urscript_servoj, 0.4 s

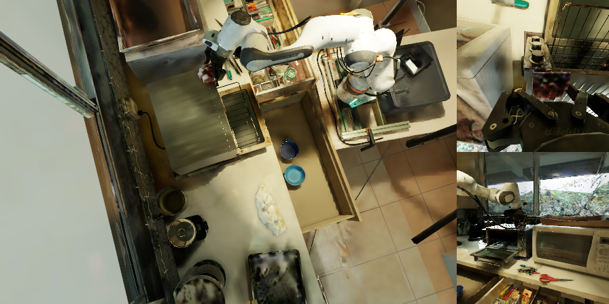R joints 3 22 -15 -80 17 123 -28, 766 -87 528, 40 8 -91, -19 98 1, 85. Camera 796 507 1773, -3 -18 -98, -98 19 0
servoj([0.0609, 0.3773, -0.2678, -1.3904, 0.2962, 2.1539, -0.4829])
rq_move(10)

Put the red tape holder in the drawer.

servoj([0.0624, 0.3847, -0.2623, -1.3952, 0.3007, 2.1929, -0.4836])
rq_move(189)
